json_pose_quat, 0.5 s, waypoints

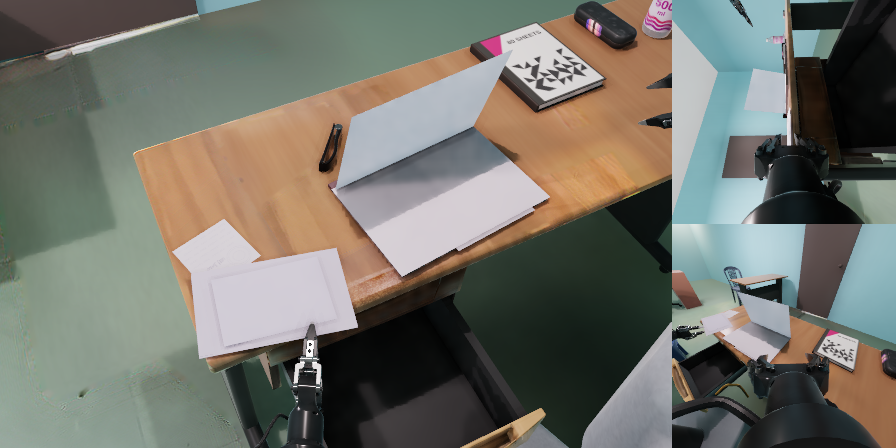R 303 -456 195, 76 29 -58, 37 -93 3, 88. L 450 134 7, 69 -72 0, 0 0 -100, 29. Camera 104 418 846, 44 -43 -79, -69 -72 0
{"right": {"position": [0.303, -0.456, 0.195], "rotation": [0.074, -0.872, -0.174, -0.452], "gripper": 0.088}, "left": {"position": [0.450, 0.134, 0.007], "rotation": [0.265, -0.263, 0.655, -0.657], "gripper": 0.029}}

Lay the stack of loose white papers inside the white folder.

{"left": {"position": [0.453, 0.132, 0.005], "rotation": [0.247, -0.246, 0.661, -0.664], "gripper": 0.030}}
